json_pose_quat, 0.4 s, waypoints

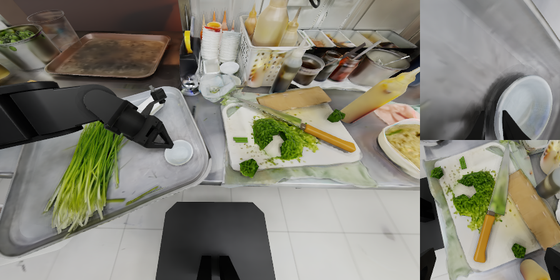R 419 -308 257, 17 55 -82, 96 -29 0, 99. L 391 144 21, -5 -54 -84, -48 -73 49, 15. Base. Camera 218 27 340, 50 0 -86, 0 -100 0
{"right": {"position": [0.419, -0.308, 0.257], "rotation": [0.179, -0.765, -0.568, -0.243], "gripper": 0.099}, "left": {"position": [0.391, 0.144, 0.021], "rotation": [0.278, 0.928, -0.244, 0.048], "gripper": 0.015}, "base": [0.000, 0.000, 0.000]}

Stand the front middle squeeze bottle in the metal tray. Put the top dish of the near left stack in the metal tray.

{"right": {"rotation": [0.180, -0.765, -0.569, -0.242]}, "left": {"position": [0.395, 0.150, 0.048], "rotation": [0.279, 0.928, -0.244, 0.043], "gripper": 0.016}}
